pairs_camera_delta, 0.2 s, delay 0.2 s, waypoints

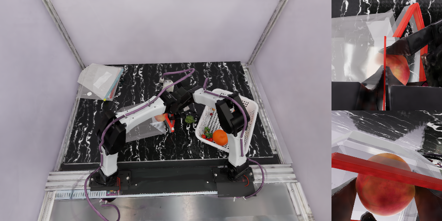R -17 19 997, -72 47 50, 44 88 -19, 75. L -23 -19 947, -26 -22 94, 97 -6 25, 1. Camera 954, 0 -51 -86

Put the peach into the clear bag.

R: position x=-1 y=+0 z=+1 rotation rx=+0.9 ry=+0.1 rz=+0.2 grip=-41 | L: position x=+5 y=-5 z=-10 rotation rx=+0.5 ry=+3.2 rz=-1.8 grip=-1
